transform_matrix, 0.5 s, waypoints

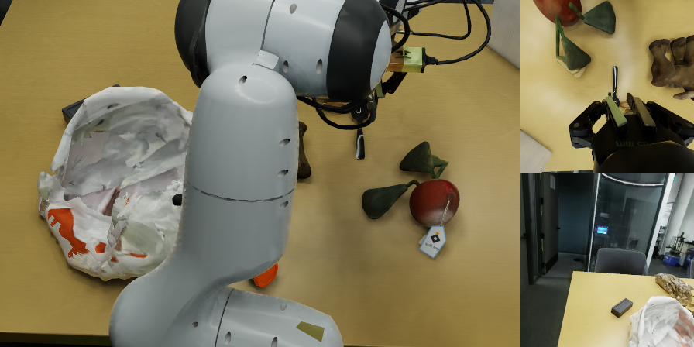R 617 -171 87, -2 0 -100, 0 100 0, 39. Camera -393 -77 967, 68 7 -73, 9 -100 0
matrix: -1.000 0.001 -0.018 0.617 0.001 1.000 0.002 -0.171 0.018 0.002 -1.000 0.087; gripper: 0.039

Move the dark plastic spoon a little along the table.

matrix: -1.000 0.001 -0.004 0.615 0.001 1.000 -0.003 -0.173 0.004 -0.003 -1.000 0.015
